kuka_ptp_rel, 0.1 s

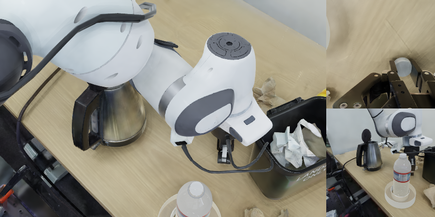R joints -30 19 6 -129 -13 154 43, 516 -225 17, 5 -8 -100, 83 55 -1, 27. Camera 111 -408 792, 43 39 -82, 68 -74 0

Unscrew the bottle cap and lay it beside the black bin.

PTP_REL {A1 0.01, A2 -0.07, A3 0.01, A4 0.01, A5 0.05, A6 -0.08, A7 -0.03}
GRIP(0.0)
